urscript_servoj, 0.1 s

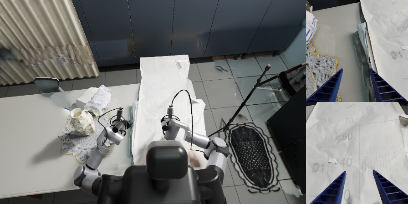R joints -56 -35 49 -107 -21 86 -20, 504 -89 99, 70 1 -72, -4 -100 -5, 59. L joints -24 45 -13 -119 29 72 61, 498 228 115, 73 -13 -67, -17 -98 0, 60. Camera -132 12 1323, 54 1 -84, -2 -100 -3
servoj([-0.9769, -0.6196, 0.8485, -1.8756, -0.3593, 1.5076, -0.3418]) # right
rq_move(109) # right
servoj([-0.4137, 0.7771, -0.2202, -2.0684, 0.5060, 1.2608, 1.0718]) # left
rq_move(108) # left

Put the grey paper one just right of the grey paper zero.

servoj([-0.9735, -0.6190, 0.8468, -1.8796, -0.3668, 1.5110, -0.3410]) # right
rq_move(108) # right
rq_move(107) # left
